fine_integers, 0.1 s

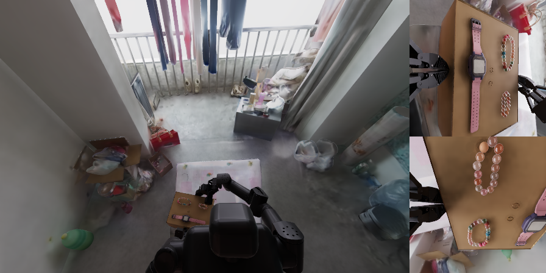R 419 156 110, 2 62 -79, 18 77 61, 0. L 168 240 101, 68 -14 -72, -21 -98 -1, 0. Camera -42 78 1361, 65 0 -76, -3 -100 -2
41934,15613,10987,-2795,-29176,-10118,0,16780,23975,10114,28334,-3127,11364,0

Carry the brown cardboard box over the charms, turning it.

41248,16321,10987,-2445,-28979,-10246,0,17340,23929,10388,28162,-3089,11650,0
